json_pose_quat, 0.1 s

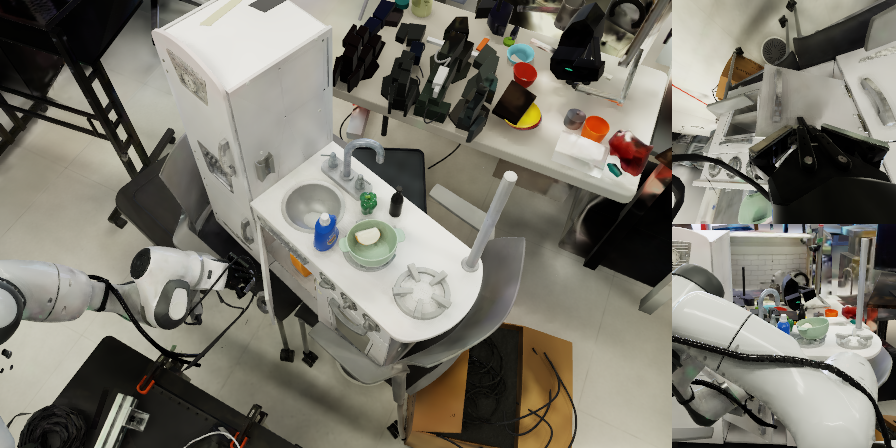R 643 80 151, 54 -40 -74, 58 82 -2, 0. Camera 220 -415 1434, 45 27 -85, 51 -86 0
{"arm": {"position": [0.643, 0.080, 0.151], "rotation": [0.337, 0.278, 0.892, -0.117], "gripper": 0.000}}

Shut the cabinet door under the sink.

{"arm": {"position": [0.678, 0.055, 0.162], "rotation": [0.344, 0.251, 0.900, -0.097]}}
